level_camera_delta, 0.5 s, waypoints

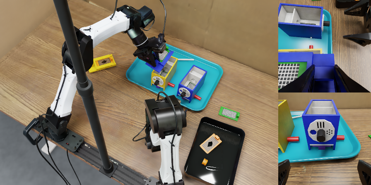R 148 1003 612, 56 27 78, 81 0 -58, 89. L 61 883 756, 54 76 -35, -49 -4 -87, 26. Camera 1067, -1 83 56, 100 1 0

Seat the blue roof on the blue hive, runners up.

R500501500499499500501 L582473471488513469474
